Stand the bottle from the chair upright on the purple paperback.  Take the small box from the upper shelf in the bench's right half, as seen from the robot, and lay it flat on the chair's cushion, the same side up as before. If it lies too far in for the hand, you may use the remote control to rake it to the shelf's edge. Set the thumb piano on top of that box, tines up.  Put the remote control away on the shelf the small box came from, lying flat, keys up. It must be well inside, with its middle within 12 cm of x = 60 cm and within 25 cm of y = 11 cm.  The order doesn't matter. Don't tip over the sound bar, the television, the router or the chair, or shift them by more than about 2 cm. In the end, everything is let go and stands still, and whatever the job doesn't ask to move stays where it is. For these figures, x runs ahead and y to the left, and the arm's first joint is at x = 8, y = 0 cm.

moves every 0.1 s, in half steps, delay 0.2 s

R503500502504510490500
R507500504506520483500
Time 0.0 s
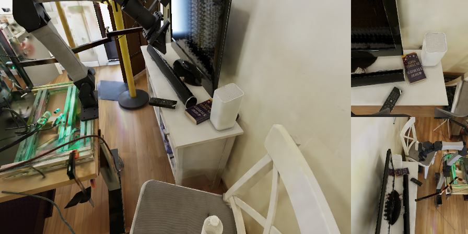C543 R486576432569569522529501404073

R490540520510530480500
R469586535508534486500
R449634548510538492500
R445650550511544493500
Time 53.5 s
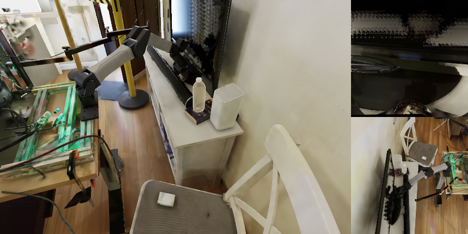C543 R512660525549579538546513412060

R499510502
R497514498
R497514498
R497514498
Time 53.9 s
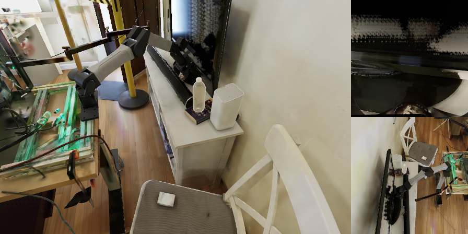C543 R513659526550578539546514412060

R504490505505500496490
R511464512510500492490
R512450510509500489490
R512432507510500488490
R514408500510500488490
R519394493510502485490
R521390478507504485490
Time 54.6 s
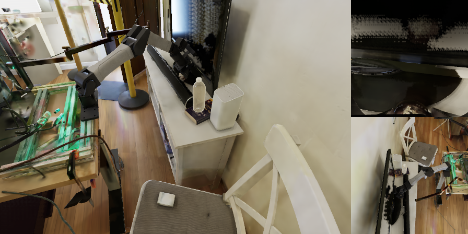C543 R512658525550577539546514413060

R522396462506506487490
R514410436498510492490
R506422414492512497490
R503426398491516499490
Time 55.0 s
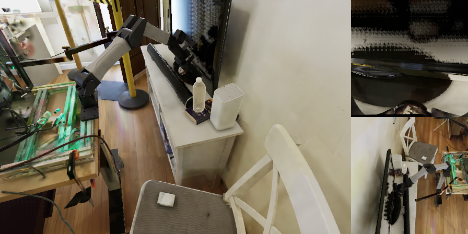C543 R512645523553574541546515413060

R497428385493520500490
R491438364494524499490
R491448353498528496490
R487474341499530497490
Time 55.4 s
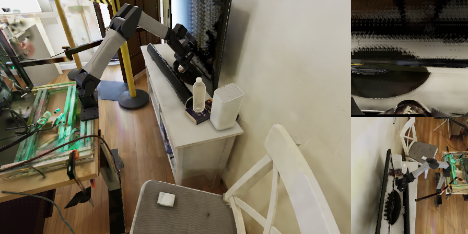C543 R512635508555576535540513409060

R484492337502532497490
R481508335502532497490
R479516338502530497490
R480518344502528497490
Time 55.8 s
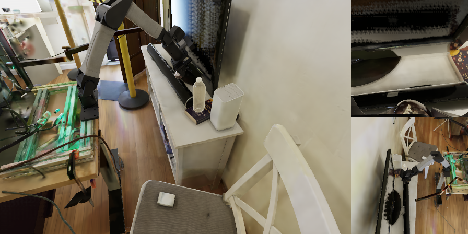C543 R506633482556579525527511404060

R482520347503526495490
R483522346503524495490
R483526346502522497490
R482530345501518498490
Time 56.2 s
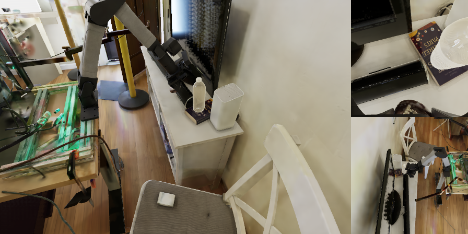C543 R501639454556582513510509401060

R481532346501516498490
R469548346501514503490
R461562348499514509490
R461562348499514509490
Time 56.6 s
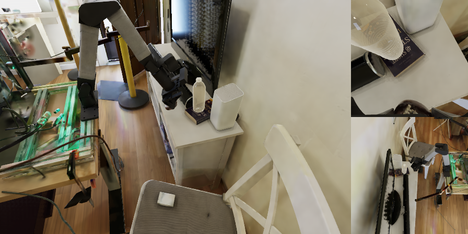C543 R496646425555584502493507401060

R460564350499514509490
R463566347499514509490
R471562347500516507490
R477568351503518507490
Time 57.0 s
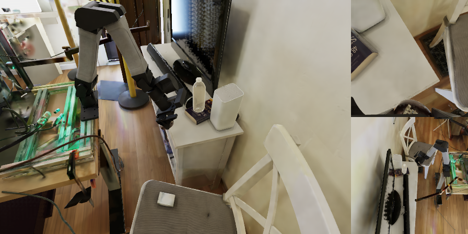C543 R492653398551586493477506403060

R491572353503518507490
R502582362506520506490
R501592371508522510490
R504600377510526511490
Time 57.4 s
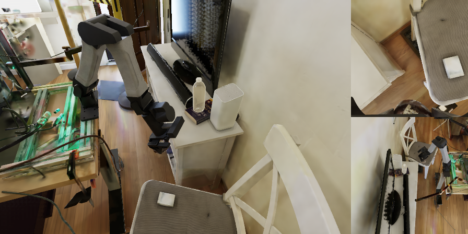C543 R487664371543589486460505409060

R504608384510528514490
R503612393510528514490
R502616402510526511490
R492606434510520511490
